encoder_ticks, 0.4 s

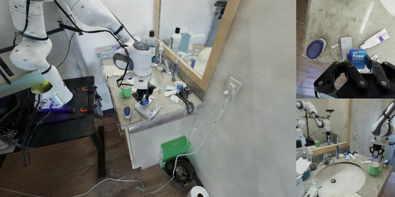R joints -9 21 -16 -124 15 145 31, 514 -234 72, 2 4 -100, 92 39 4, 42. Camera 378 -809 658, 20 70 -69, 96 -26 1
1950,2286,1862,632,2214,3696,2403,42

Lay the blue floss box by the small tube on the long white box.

1922,2272,1870,617,2209,3700,2295,2
